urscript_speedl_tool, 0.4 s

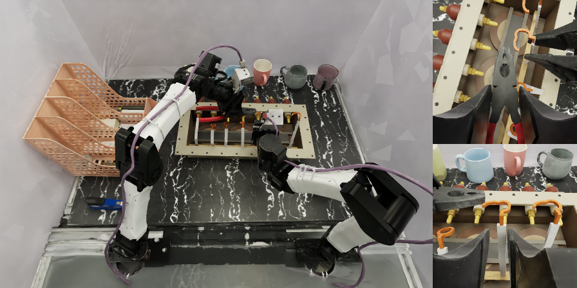R 142 676 480, 4 7 100, 100 0 -4, 23. L 66 639 515, 82 56 12, 21 -10 -97, 31. Camera 847, -2 86 51, 100 2 0

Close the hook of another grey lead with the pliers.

speedl(in_tool([-0.002, 0.002, -0.001, -0.02, 0.00, 0.00]), a=5) # right
rq_move(255) # right
speedl(in_tool([0.000, 0.006, 0.000, -0.04, 0.00, 0.00]), a=5) # left
rq_move(243) # left
